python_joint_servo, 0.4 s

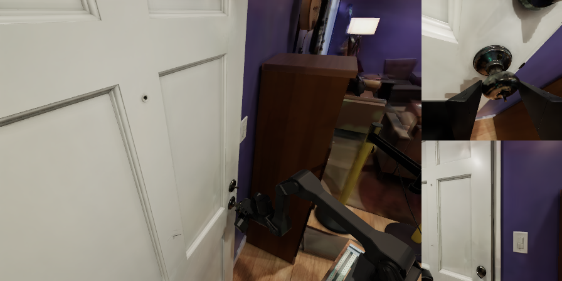R joints -10 169 73 73 0 -25, 524 -91 -183, 91 -15 -39, 1 -92 39, 48. Camera 125 483 612, 61 -60 -52, -71 -70 -3
arm.servo_j([-0.172, 2.952, 1.266, 1.279, -0.004, -0.434])
arm.gripper.move(0.048)

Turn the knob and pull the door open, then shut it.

arm.servo_j([-0.299, 2.946, 1.039, 1.486, -0.248, 0.002])
arm.gripper.move(0.043)
